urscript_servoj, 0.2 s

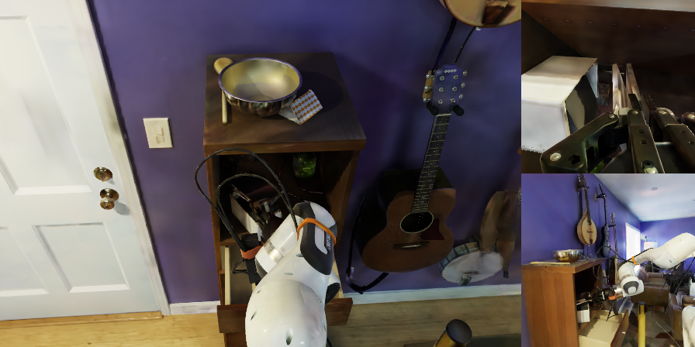R joints 5 -21 -14 -147 120 143 -52, 573 -3 383, 89 42 -18, 13 15 98, 8. Camera -188 0 1212, 73 -2 -69, -1 -100 1
servoj([0.0925, -0.3601, -0.2438, -2.5628, 2.1007, 2.4946, -0.9139])
rq_move(233)

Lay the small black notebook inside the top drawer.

servoj([0.0760, -0.3627, -0.3834, -2.5587, 1.7731, 2.2632, -0.7467])
rq_move(254)
